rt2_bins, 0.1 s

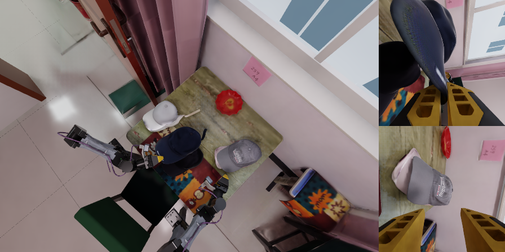R 388 -269 161, 88 33 -33, 32 11 94, 49. L 204 52 235, 89 -44 -8, -2 -22 98, 5. Camera 275 -113 1256, 16 18 -97, 73 -68 -1

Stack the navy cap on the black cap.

0 128 128 128 128 128 128 119 125 116 128 128 127 129 255
